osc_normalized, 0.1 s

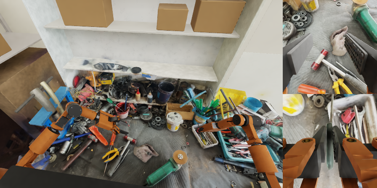R 581 -319 128, 36 16 -92, 19 -98 -10, 8. L 471 159 225, 18 -68 -71, -97 -26 0, 51. Base. Head 8 44. Camera 55 10 927, 71 10 -69, 14 -99 0

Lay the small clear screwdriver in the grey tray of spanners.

[0.021, -0.109, -0.044, -0.050, -0.014, 0.006, 1.00, 0.000, 0.000, 0.000, 0.000, 0.000, 0.000, -0.44, 0.000, 0.000, 0.000, 0.000, 0.000]
